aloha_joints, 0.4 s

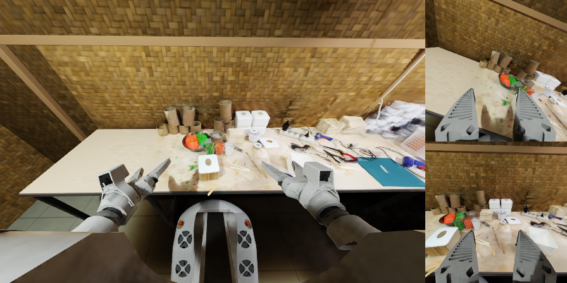R joints -144 4 9 -167 4 -25 7, 212 -262 233, 93 0 -38, 1 -100 1, 119. L joints 141 -18 -10 -167 -17 32 -10, 211 265 221, 92 1 -39, 15 -94 32, 119. Base. Camera -106 22 637, 75 -1 -66, 0 -100 1
[2.460, -0.315, -0.167, -2.906, -0.304, 0.556, -0.178, 0.99, -2.511, 0.075, 0.164, -2.908, 0.074, -0.432, 0.129, 0.99, 0.000, 0.000, 0.000]

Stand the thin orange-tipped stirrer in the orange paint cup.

[2.460, -0.315, -0.167, -2.906, -0.304, 0.556, -0.178, 0.99, -2.511, 0.075, 0.164, -2.908, 0.074, -0.432, 0.129, 0.99, 0.006, 0.009, 0.000]
